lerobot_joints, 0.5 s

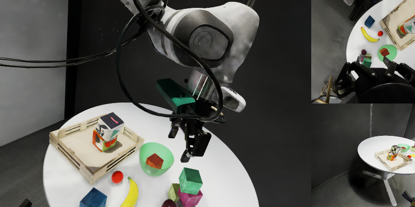R joints -22 27 -25 -94 11 116 0, 481 -454 263, -4 3 -100, 78 63 -1, 88. Camera 124 -462 526, 88 26 -40, 38 -88 27
{"j1.pos": -22.0, "j2.pos": 27.4, "j3.pos": -25.3, "j4.pos": -93.5, "j5.pos": 11.4, "j6.pos": 115.7, "j7.pos": 0.2, "grip.pos": 100}

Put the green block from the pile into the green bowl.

{"j1.pos": -27.2, "j2.pos": 42.8, "j3.pos": -24.8, "j4.pos": -74.5, "j5.pos": 17.3, "j6.pos": 113.1, "j7.pos": 8.2, "grip.pos": 100}
